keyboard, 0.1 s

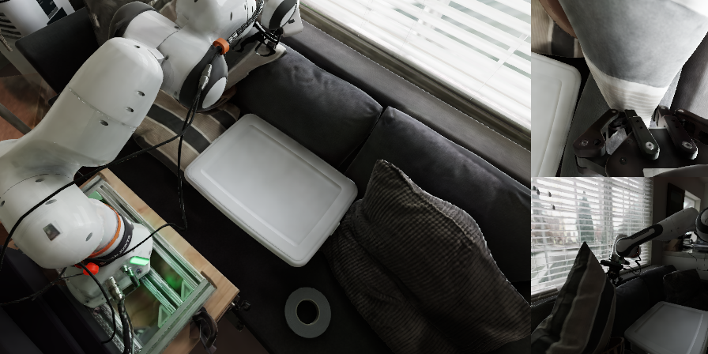R 29 722 899, -12 95 27, 37 -21 91, 28. Camera 1119, 0 89 45, 100 0 0

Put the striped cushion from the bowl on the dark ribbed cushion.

> r2 x28
